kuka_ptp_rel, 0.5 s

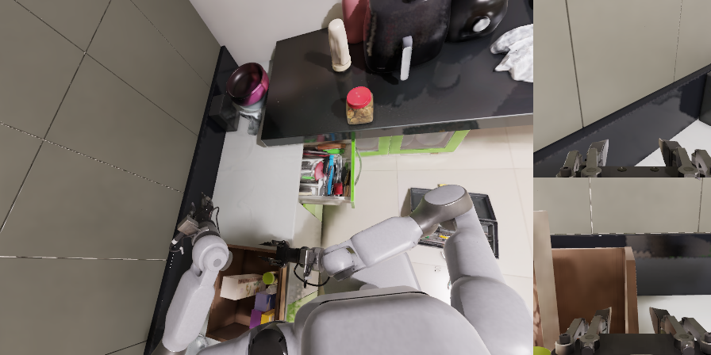R joints -10 74 -67 120 53 -13 32, 251 322 30, 28 94 -17, 96 -29 0, 40. L joints 148 -9 -129 -134 -122 16 -72, 458 483 188, 77 48 -42, 53 -85 0, 51. Camera 149 -43 848, 41 31 -86, -13 -91 -39

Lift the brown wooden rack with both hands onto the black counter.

R: PTP_REL {A1 -2.02, A2 4.54, A3 2.23, A4 -5.11, A5 -0.92, A6 -1.76, A7 -1.58}
R: GRIP(0.0)
L: GRIP(50.4)
